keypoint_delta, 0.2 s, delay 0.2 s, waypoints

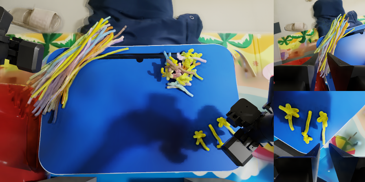R 287 657 60, 0 100 0, 76 0 65, 19. L -285 524 253, 13 89 43, 96 -1 -27, 18. Camera 716, -1 96 27, 100 1 0

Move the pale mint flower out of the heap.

R460500559499501496501500508 L500500500504500499495500501
